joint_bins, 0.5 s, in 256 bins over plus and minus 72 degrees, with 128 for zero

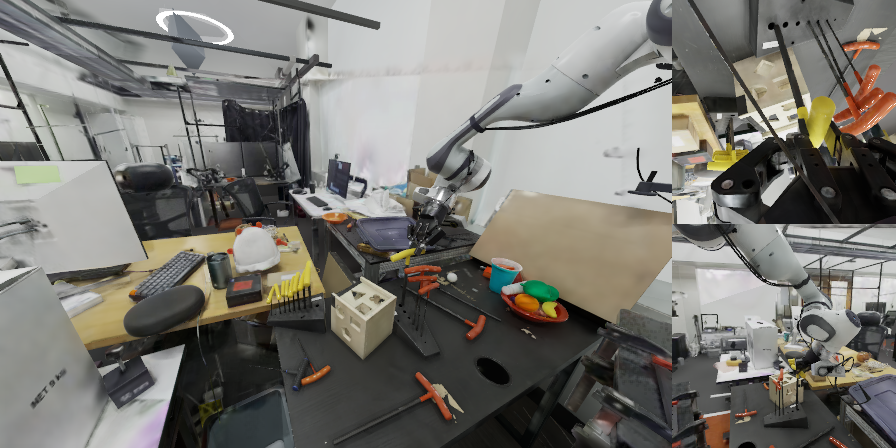R joints -27 45 11 -95 36 118 -116, 616 -50 252, -3 67 -74, -95 22 23, 20. Camera 324 529 564, 71 -61 -35, -65 -76 1

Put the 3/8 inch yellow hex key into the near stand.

128 128 128 128 128 128 128 1
